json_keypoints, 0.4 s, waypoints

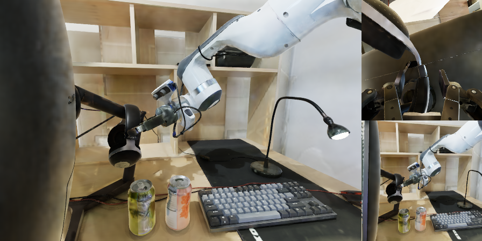R 581 465 226, -43 85 -31, -90 -36 26, 55. Camera 126 381 338, 97 -16 -16, -16 -99 0
{"arm": {"points": [632.3, 362.9, 263.8, 614.9, 478.1, 216.3, 547.1, 451.2, 235.8]}}

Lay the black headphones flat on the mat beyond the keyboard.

{"arm": {"points": [632.3, 363.2, 264.0, 596.7, 471.1, 221.8, 565.3, 458.5, 230.5]}}
